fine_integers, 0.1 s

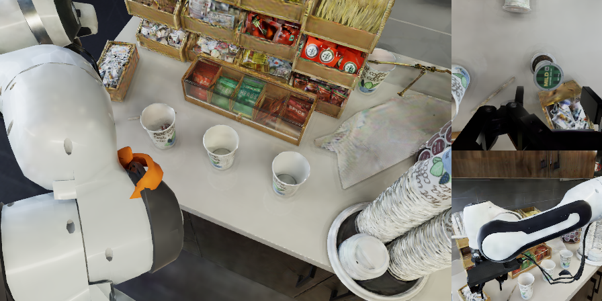R 511 472 182, 1 2 -100, 8 100 2, 65. Camera 196 -82 848, 41 22 -88, 46 -89 0
51088,47208,18164,1229,31349,387,6536

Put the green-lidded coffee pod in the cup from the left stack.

52237,46650,17686,1110,31425,-26,6600
